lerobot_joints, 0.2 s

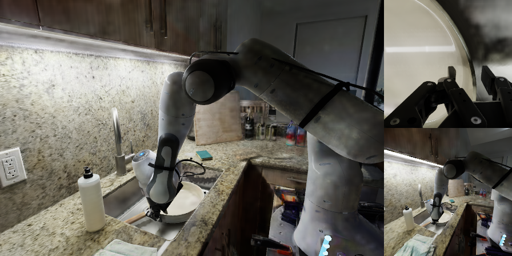R joints 13 54 -16 -110 -13 161 21, 574 -75 -121, -3 -29 -96, 8 95 -29, 38. Camera 125 546 476, 42 -87 -25, -90 -43 -2
{"j1.pos": 12.7, "j2.pos": 54.1, "j3.pos": -15.5, "j4.pos": -109.7, "j5.pos": -12.6, "j6.pos": 161.2, "j7.pos": 21.4, "grip.pos": 43}

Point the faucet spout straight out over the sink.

{"j1.pos": 12.7, "j2.pos": 54.4, "j3.pos": -15.6, "j4.pos": -109.3, "j5.pos": -12.6, "j6.pos": 161.2, "j7.pos": 20.9, "grip.pos": 43}
